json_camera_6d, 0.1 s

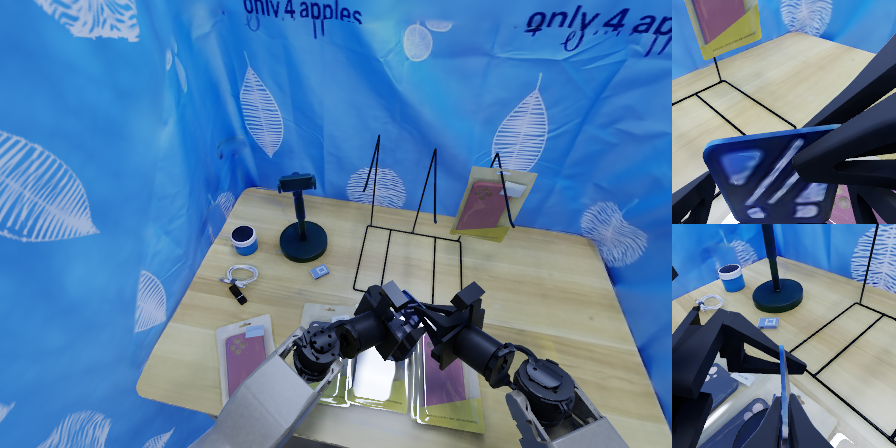R 154 156 599, -58 -34 74, 81 -35 48, 5. L 142 167 633, 83 -16 54, 50 65 -57, 80. Base. Camera 708, 0 -66 -75
{"right": {"position": [0.154, 0.156, 0.599], "rotation": [-0.095, -0.874, -0.477, 0.806, -0.349, 0.478], "gripper": 0.005}, "left": {"position": [0.142, 0.167, 0.633], "rotation": [0.259, -0.738, -0.623, 0.498, 0.655, -0.569], "gripper": 0.080}, "base": [0.000, 0.000, 0.000]}

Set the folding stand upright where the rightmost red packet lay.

{"right": {"position": [0.156, 0.155, 0.600], "rotation": [-0.095, -0.873, -0.478, 0.809, -0.348, 0.474], "gripper": 0.000}, "left": {"position": [0.143, 0.166, 0.632], "rotation": [0.253, -0.735, -0.629, 0.498, 0.656, -0.567], "gripper": 0.081}, "base": [0.000, 0.000, 0.000]}
